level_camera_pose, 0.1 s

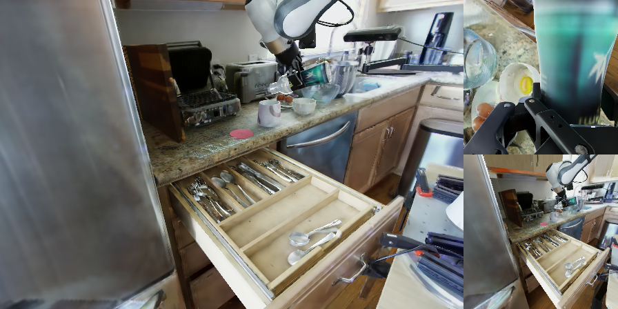R 254 158 876, 57 74 36, -20 55 -81, 62. Camera 340, -2 46 89, 100 4 0
R564539469557574536480555419062

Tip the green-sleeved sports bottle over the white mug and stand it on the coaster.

R561541468555574539479557421023
